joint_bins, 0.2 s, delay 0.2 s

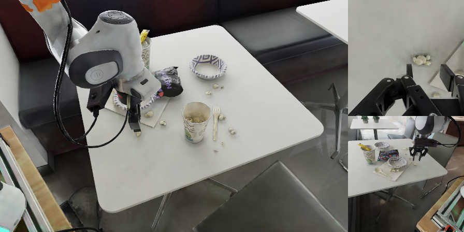R joints 13 13 -11 -153 8 166 30, 417 -1 55, 0 0 -100, 58 81 0, 45. Camera 185 -433 637, 44 49 -75, 75 -66 0

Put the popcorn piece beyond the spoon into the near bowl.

124 138 134 130 136 136 122 128
